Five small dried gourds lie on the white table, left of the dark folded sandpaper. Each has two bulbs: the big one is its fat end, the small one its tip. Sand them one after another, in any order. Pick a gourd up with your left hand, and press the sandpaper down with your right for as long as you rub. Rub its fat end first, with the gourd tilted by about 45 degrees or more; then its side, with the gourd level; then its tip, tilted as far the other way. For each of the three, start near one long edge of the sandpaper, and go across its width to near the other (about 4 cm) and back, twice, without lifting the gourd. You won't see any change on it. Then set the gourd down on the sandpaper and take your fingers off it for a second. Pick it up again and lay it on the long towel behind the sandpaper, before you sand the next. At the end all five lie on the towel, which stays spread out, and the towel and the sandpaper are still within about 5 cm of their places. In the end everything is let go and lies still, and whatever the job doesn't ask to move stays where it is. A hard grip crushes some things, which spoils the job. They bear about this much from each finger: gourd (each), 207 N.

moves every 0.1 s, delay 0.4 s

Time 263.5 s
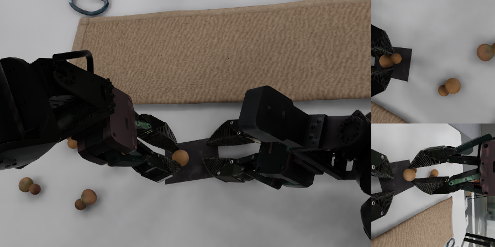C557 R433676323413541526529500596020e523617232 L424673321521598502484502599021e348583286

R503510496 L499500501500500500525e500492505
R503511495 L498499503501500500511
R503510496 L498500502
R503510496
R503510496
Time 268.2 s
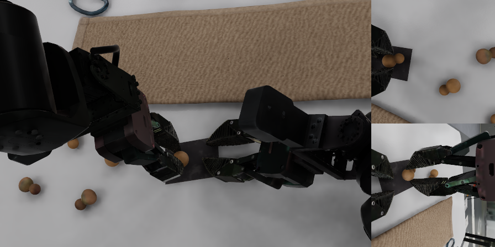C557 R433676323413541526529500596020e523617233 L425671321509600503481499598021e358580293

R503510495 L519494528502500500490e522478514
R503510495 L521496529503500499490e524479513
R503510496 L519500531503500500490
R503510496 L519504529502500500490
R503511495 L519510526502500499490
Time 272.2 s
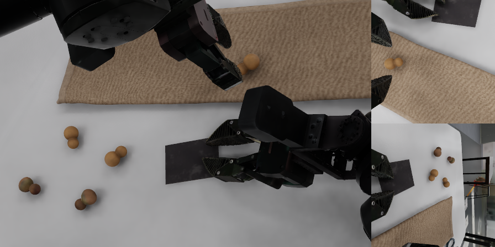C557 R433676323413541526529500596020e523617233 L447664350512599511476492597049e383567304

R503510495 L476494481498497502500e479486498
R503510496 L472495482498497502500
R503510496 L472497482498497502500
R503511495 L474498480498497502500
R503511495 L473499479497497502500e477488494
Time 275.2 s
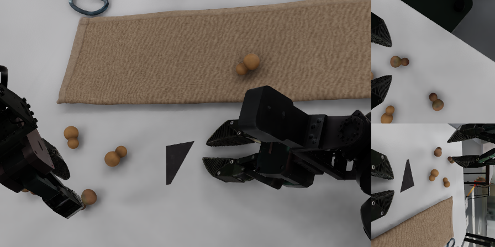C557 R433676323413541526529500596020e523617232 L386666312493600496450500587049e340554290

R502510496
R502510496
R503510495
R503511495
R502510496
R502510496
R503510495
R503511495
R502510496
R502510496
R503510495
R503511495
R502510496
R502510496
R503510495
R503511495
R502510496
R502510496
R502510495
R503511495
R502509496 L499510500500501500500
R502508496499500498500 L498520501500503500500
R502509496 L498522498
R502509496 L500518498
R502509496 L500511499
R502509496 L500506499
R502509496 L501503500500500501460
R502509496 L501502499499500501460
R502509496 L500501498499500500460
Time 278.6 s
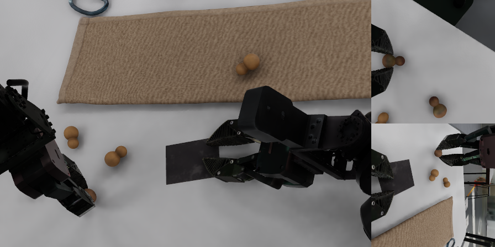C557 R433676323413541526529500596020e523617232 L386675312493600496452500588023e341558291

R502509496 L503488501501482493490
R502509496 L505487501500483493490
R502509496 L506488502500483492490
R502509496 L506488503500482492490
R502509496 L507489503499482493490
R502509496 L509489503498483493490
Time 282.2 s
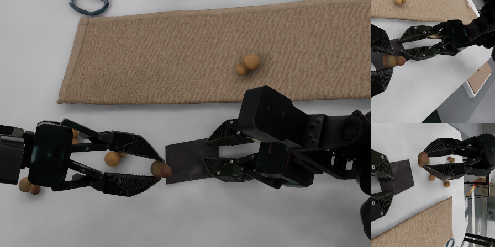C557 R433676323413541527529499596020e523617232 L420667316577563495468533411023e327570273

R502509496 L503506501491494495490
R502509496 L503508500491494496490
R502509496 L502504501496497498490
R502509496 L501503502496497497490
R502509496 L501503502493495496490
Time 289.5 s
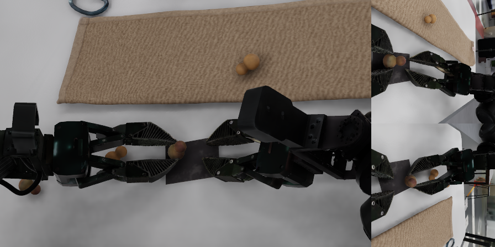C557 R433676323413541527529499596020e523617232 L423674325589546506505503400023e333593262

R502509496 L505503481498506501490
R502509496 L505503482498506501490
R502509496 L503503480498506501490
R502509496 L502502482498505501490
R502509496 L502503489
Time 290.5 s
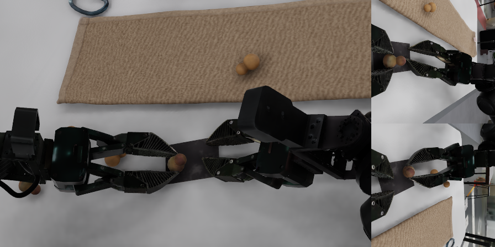C557 R433676323413541527529499596020e523617232 L423674320588547499498501400023e332592262

R502509496 L501500495
R502509496 L501500497
R502509496 L500500497
R502509496 L500500497
R502509496 L500500500
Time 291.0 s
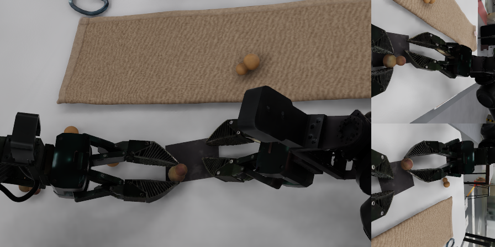C557 R433676323413541527529499596020e523617232 L423674316588547495495499400023e332592261

R502509496
R502509496
R502509496
R502509496
R502509496
R502509496
R502509496
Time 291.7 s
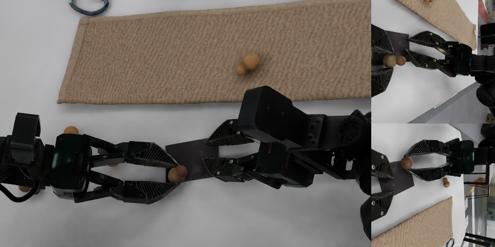C557 R433676323413541527529499596020e523617232 L423674315588547494494499400023e331591262

R502509496
R502509496
R502509496
R502509496
R502509496 L500495501503502507490
R502509496 L500491501506504513490
R502509496 L500488501507506515490
R502509496 L502489500507506515490
R502509496 L503492501507507514490
R502509496 L503495500506508514490
R502509496 L503497501505508515490
R502509496 L503496501505508515490
R502509496 L505496500505508514490
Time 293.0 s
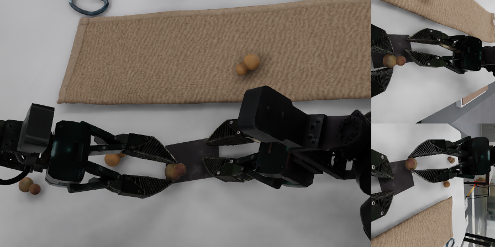C557 R433676323413541527529499596020e523617232 L423672316573568494486507401023e327583264

R502509496 L504497500505509514490
R502509496 L504498500504509514490
R502509496 L503499501503509514490
R502509496 L504501501503509514490
R502509496 L504503501503509514490
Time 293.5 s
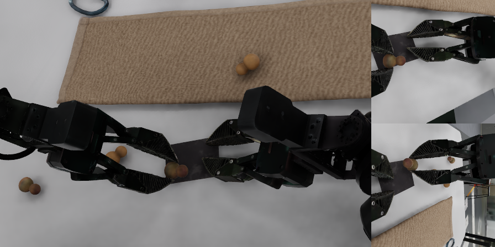C557 R433676323413541527529499596020e523617232 L422672317550586493470510405023e330582270

R502509496 L503504500502510514490
R502509496 L502504500501510515490
R502509496 L501502501501505509490
R502509496 L502500501
R502509496 L498500500
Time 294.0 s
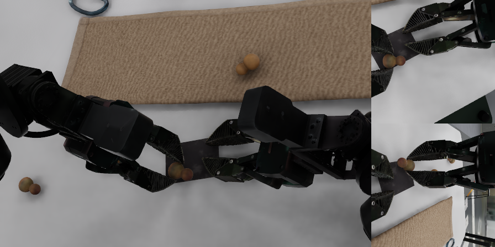C557 R433676323413541527529499596020e523617232 L423673317524597492453505412023e339583279

R502509496
R502509496
R502509496
R502509496
R502509496
R502509496
R502509496
R502509496
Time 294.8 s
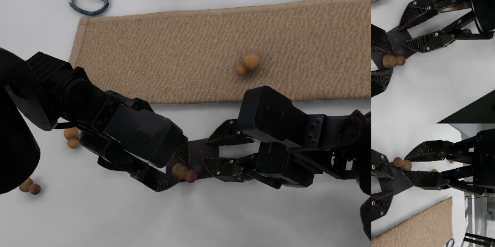C557 R433676323413541527529499596020e523617232 L423674317513599492447501415023e345584284

R502509496 L499499506
R502509496 L498499511
R502509496 L498499514
R502509496 L500498512
R502509496 L501500512
R502509496 L501502512
R502509496 L501502512
R502509496 L500499516
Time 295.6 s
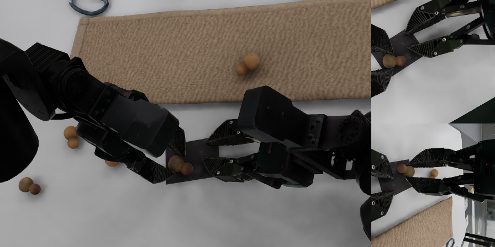C557 R433676323413541527529499596020e523617232 L422674321513599492447500415023e345583284

R502509496 L499496520
R502509496 L497494522
R502509496 L501494500
R502509496 L505499485
R502509496 L506503480
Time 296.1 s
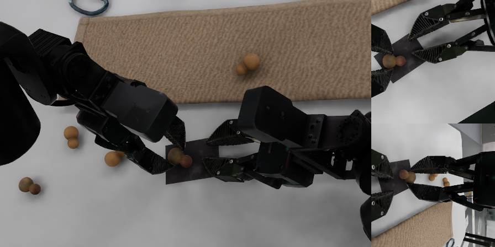C557 R433676323413541527529499596020e523617232 L421674325513599491447499416023e347583285

R502509496 L504504482
R502509496 L504503484
R502509496 L504503484
R502509496 L505504483
R502509496 L504503483
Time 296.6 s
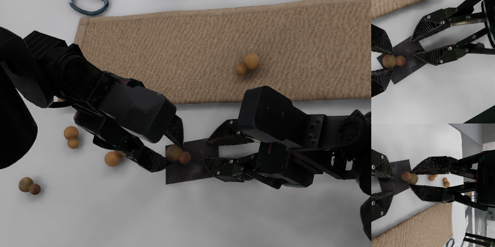C557 R433676323413541527529499596020e523617232 L422673323513599493447501415023e346583285

R502509496 L502502495
R502509496 L500504507
R502509496 L499503513
R502509496 L498500516
R502509496 L497497521
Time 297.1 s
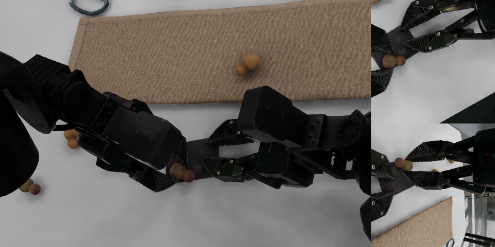C557 R433676323413541527529499596020e523617232 L423674317513599494447502415023e344584283

R502509496 L496494525503499500490
R502509496 L497494520
R502509496 L500497513
R502509496 L501501512
R502509496 L501502512
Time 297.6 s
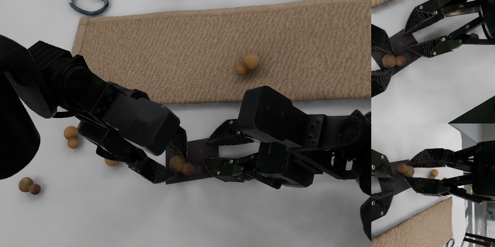C557 R433676323413541527529499596020e523617232 L422674321513599491446500416023e346583285

R502509496 L503503499
R502509496 L505504486
R502509496 L506505481
R502509496 L504505483
R502509496 L504504481
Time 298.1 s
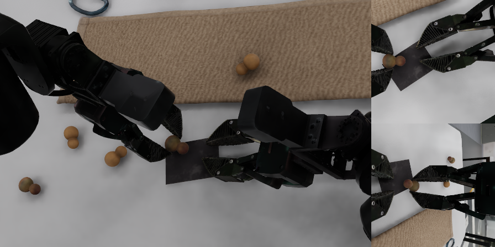C557 R433676323413541527529499596020e523617232 L421674328513599492447500415023e347582286

R502509496 L504503480
R502509496 L504502482
R502509496 L502502487
R502509496 L502504489
R502509496 L502503489
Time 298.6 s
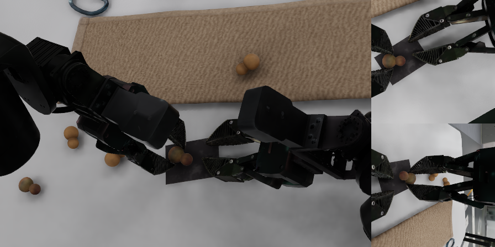C557 R433676323413541527529499596020e523617232 L422675323513599494447502415023e346583284

R502509496 L502502487
R502509496 L503502485
R502509496 L502502489
R502509496 L502502493
R502509496 L501503495
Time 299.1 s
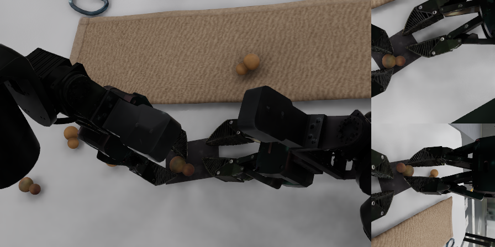C557 R433676323413541527529499596020e523617232 L423675319513599494447502415023e345584284

R502509496 L501503495
R502509496 L500500500500500500490
R502509496
R502509496
R502509496
R502509496
R502509496
R502509496
R502509496
R502509496
R502509496
R502509496
R502509496
R502509496 L500496500502507497490
R502509496 L501492500503515494490
R502509496 L500491502504517493490
R502509496 L500491505506517493490
R502509496 L498495504506516493490
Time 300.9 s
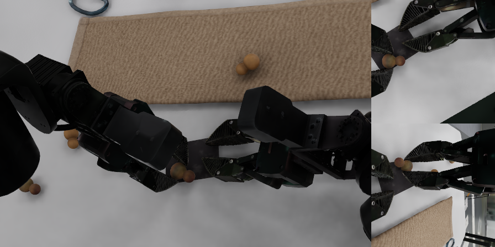C557 R433676323413541527529499596020e523617232 L423675317514599493445502416023e344583283

R502509496 L499498504506516493490
R502509496 L498499504506516494490
R502509496 L498499504507516494490
R502509496 L499499505508516494490
R502509496 L499499504507516494490
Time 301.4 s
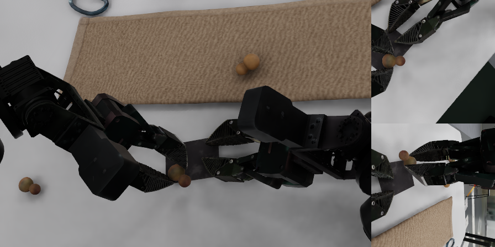C557 R433676323413541527529499596020e523617232 L424672316525597494423516438023e337579280

R502509496 L499499504507516494490
R502509496 L498499505508515494490
R502509496 L498499504509515494490
R502509496 L498499504509516494490
R502509496 L499498504509516494490
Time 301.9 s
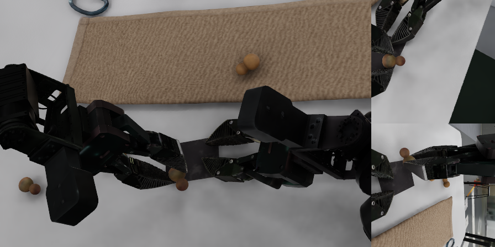C557 R433676323413541527529499596020e523617232 L424672316536593495411532468023e334576278

R502509496 L499497505510515494490
R502509496 L499497504510515495490
R502509496 L499497504510514495490
R502509496 L500496505511514494490
R502509496 L499497504511515494490
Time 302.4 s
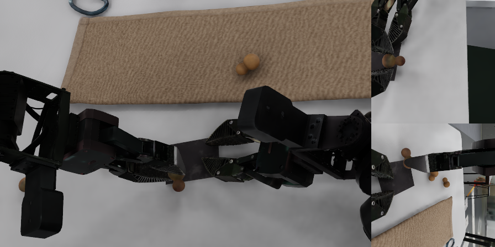C557 R433676323413541527529499596020e523617232 L424672316546589496411546501023e333575278

R502509496 L500496503511515494490
R502509496 L501496503512514494490
R502509496 L500496503513514495490
R502509496 L501497502512514495490
R502509496 L501497501512513494490
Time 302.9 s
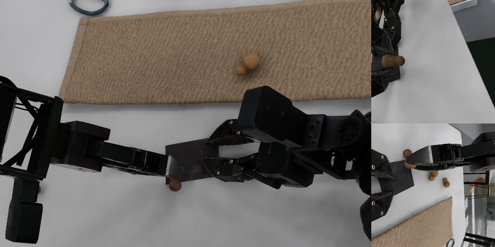C557 R433676323413541527529499596020e523617232 L424671316556583498422553533023e332574277

R502509496 L501497501513513494490
R502509496 L500498500513513495490
R502509496 L501498500513513495490
R502509496 L501498499513513495490
R502509496 L501498500513512495490
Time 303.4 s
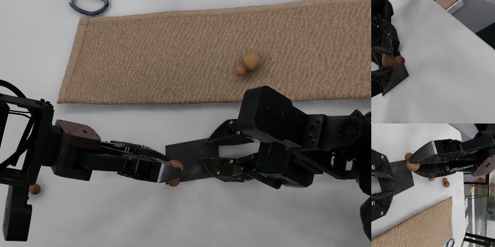C557 R433676323413541527529499596020e523617232 L425670317565576500441550563023e329572275

R502509496 L501498500514512494490
R502509496 L500498500514512494490
R502509496 L498501500514511495490
R502509496 L499502501515511496490
R502509496 L499504499515511496490
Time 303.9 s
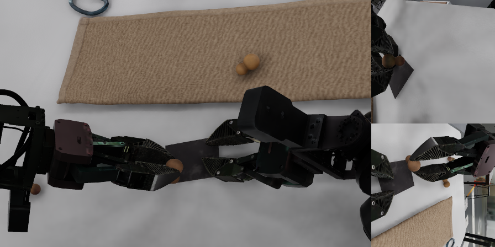C557 R433676323413541527529499596020e523617232 L425668317573568501463537585023e327573271

R502509496 L499505500515510495490
R502509496 L500507500514510495490
R502509496 L500508500513509496490
R502509496 L500506501509506497490
R502509496 L499503500503502499490
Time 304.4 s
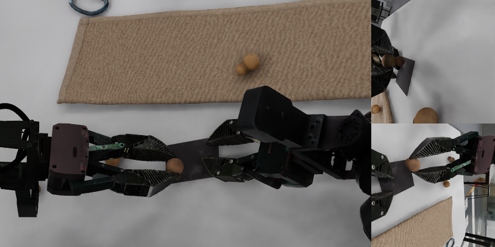C557 R433676323413541527529499596020e523617232 L425669317580560503486515598023e326575268

R502509496 L499503500
R502509496 L499503501
R502509496 L499503501
R502509496 L499503500
R502509496 L499503500
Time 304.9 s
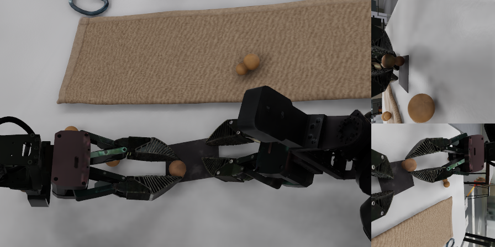C557 R433676323413541527529499596020e523617232 L426670317584554503497500600023e327579268

R502509496 L499502501
R502509496 L499502501
R502509496 L499501504501499501490
R502509496 L498500508
R502509496 L498500510502498500490
R502509496 L497501512502498500490
R502509496 L497501511
R502509496 L498501511501498501490
R502509496 L497501513502497501490
R502509496 L496500513502497501490
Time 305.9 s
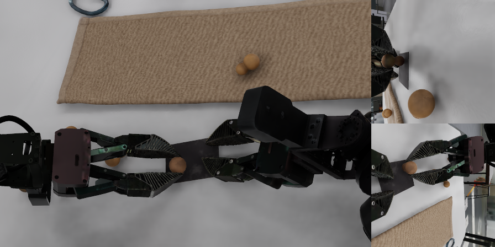C557 R433676323413541527529499596020e523617232 L426670318584553504495499600023e328579268

R502509496 L497500512
R502509496 L498500511501498500490
R502509496 L497500512
R502509496 L497500511502498500490
R502509496 L498500511
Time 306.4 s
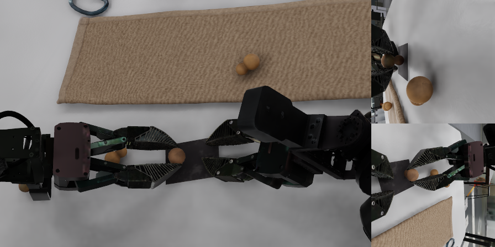C557 R433676323413541527529499596020e523617232 L425671322584553507493498600023e328579269

R502509496 L499499510501499500490
R502509496 L499499511502498500490
R502509496 L498500511
R502509496 L500500503
R502509496 L501500495499501501490
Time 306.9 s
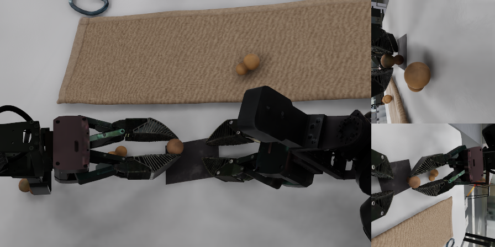C557 R433676323413541527529499596020e523617232 L425671326584553510490496599023e329580269

R502509496 L502500492
R502509496 L502500492499502500490
R502509496 L502500492499502500490
R502509496 L501500492499502500490
R502509496 L501500491500502501490
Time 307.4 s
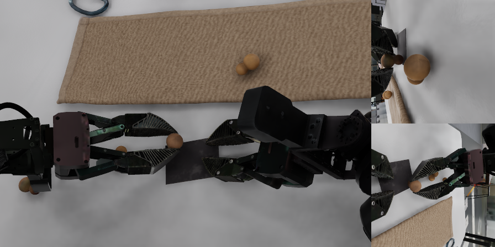C557 R433676323413541527529499596020e523617232 L425671327584553512489496599023e329580270

R502509496 L501500492500502501490
R502509496 L502500492499502500490
R502509496 L502500492499502500490
R502509496 L502500491499502500490
R502509496 L501500491499502500490
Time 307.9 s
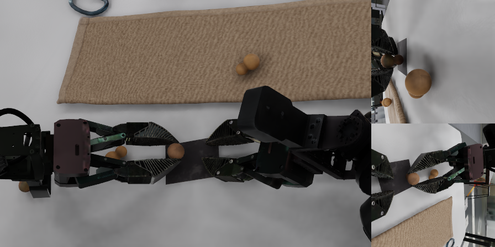C557 R433676323413541527529499596020e523617232 L425671323584554509492497600023e329580269

R502509496 L501500492499502501490
R502509496 L501500492
R502509496 L502500491499502500490
R502509496 L501499492
R502509496 L500499499
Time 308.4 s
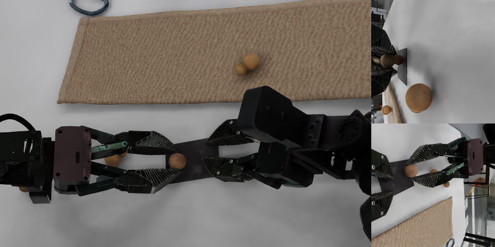C557 R433676323413541527529499596020e523617232 L426671319584554505494499600023e328579268

R502509496 L499500507501500500490
R502509496 L499499511502499500490
R502509496 L499499513
R502509496 L498499512502498500490
R502509496 L498499513502497500490
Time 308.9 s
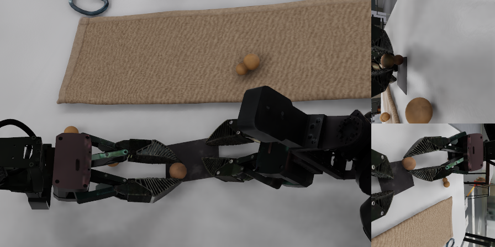C557 R433676323413541527529499596020e523617232 L426671316584554503496500600023e327579268

R502509496 L498499511
R502509496 L499499510
R502509496 L500499511502498500490
R502509496 L499499512502498500490
R502509496 L499499510502499500490
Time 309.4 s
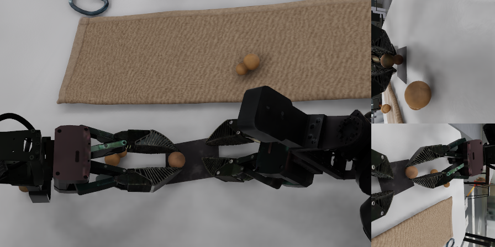C557 R433676323413541527529499596020e523617232 L425671321584554506494498600023e328579269

R502509496 L499499511
R502509496 L498499511501498500490
R502509496 L498499511
R502509496 L498499511502498500490
R502509496 L499499511502498500490
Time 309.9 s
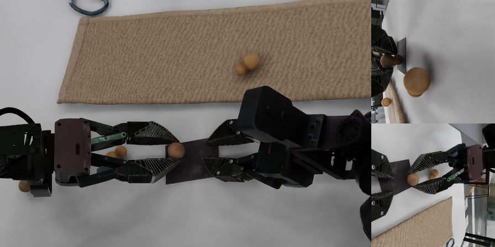C557 R433676323413541527529499596020e523617232 L425671324584553509492497600023e329580269

R502509496 L500499503
R502509496 L502500495500502500490
R502509496 L502500491
R502509496 L502500492499502501490
R502509496 L502500492
